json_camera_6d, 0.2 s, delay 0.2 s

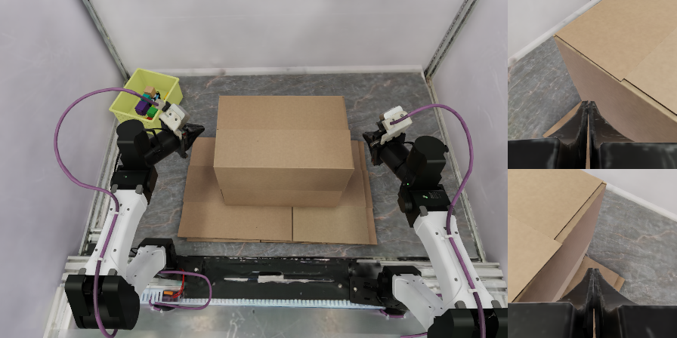R 284 -87 846, -40 -70 59, 88 -47 3, 0. L -140 -105 871, 70 -57 43, 70 67 -25, 0. Camera 977, -4 -47 -88
{"right": {"position": [0.284, -0.087, 0.846], "rotation": [-0.257, -0.532, -0.807, 0.881, -0.473, 0.031], "gripper": 0.000}, "left": {"position": [-0.140, -0.105, 0.871], "rotation": [0.152, -0.474, -0.867, 0.696, 0.674, -0.247], "gripper": 0.000}}

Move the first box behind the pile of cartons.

{"right": {"position": [0.276, -0.086, 0.861], "rotation": [-0.253, -0.469, -0.846, 0.862, -0.506, 0.023], "gripper": 0.000}, "left": {"position": [-0.138, -0.102, 0.890], "rotation": [0.146, -0.435, -0.888, 0.712, 0.669, -0.211], "gripper": 0.000}}
